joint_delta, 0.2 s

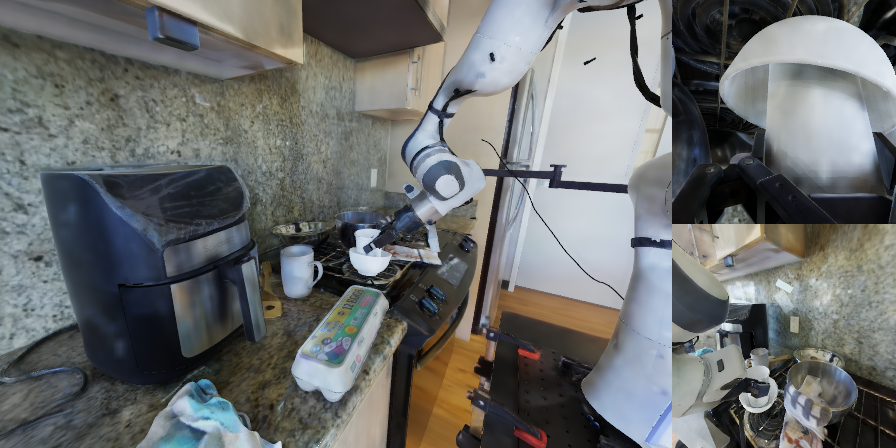R joints 10 13 -32 -140 115 144 -141, 547 -155 117, 74 20 -64, -26 96 0, 77. Camera 218 524 385, 53 -81 -26, -84 -55 1

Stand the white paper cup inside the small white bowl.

R499504500499506496494513
